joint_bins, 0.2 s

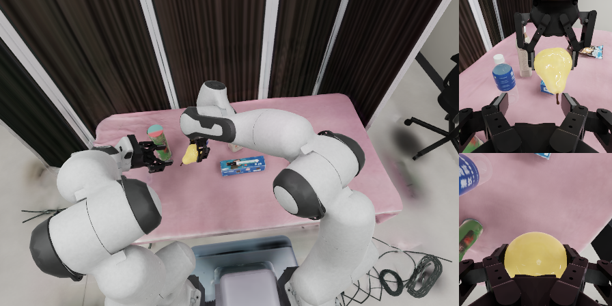R joints 27 15 7 -110 22 126 43, 483 150 229, -14 32 -94, -92 -39 1, 68. L joints 35 -7 -10 -145 -71 111 91, 470 261 248, 38 -78 -50, -91 -42 -4, 69. Camera -140 29 1135, 56 -1 -83, -7 -100 -3

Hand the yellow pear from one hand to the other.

128 128 127 128 128 128 128 82 128 124 128 126 130 127 127 209
